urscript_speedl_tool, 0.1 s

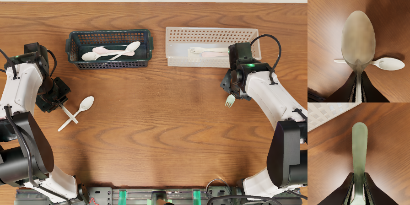R 295 818 332, 24 94 24, 85 -8 -53, 15. L -296 808 266, 1 100 -7, 71 4 70, 7. Camera 888, 1 95 32, 100 -1 0

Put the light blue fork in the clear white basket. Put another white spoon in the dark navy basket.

speedl(in_tool([0.152, -0.127, -0.099, -0.09, -0.07, 1.29]), a=5) # right
rq_move(255) # right
speedl(in_tool([0.024, 0.305, -0.025, -0.25, 0.11, -0.87]), a=5) # left
rq_move(255) # left
